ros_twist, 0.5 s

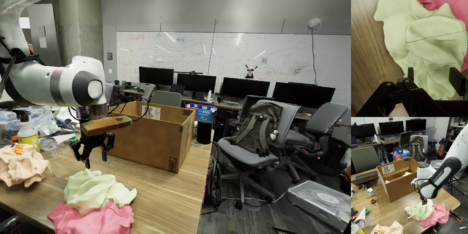R 414 59 150, 1 -2 -100, -88 47 -2, 50. Camera 8 -268 464, 96 13 -26, 16 -98 9

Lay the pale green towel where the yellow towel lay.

twist: {linear: {x: 0.001, y: 0.000, z: -0.110}, angular: {x: 0.00, y: 0.00, z: 0.00}}
gripper: {position: 0.050}
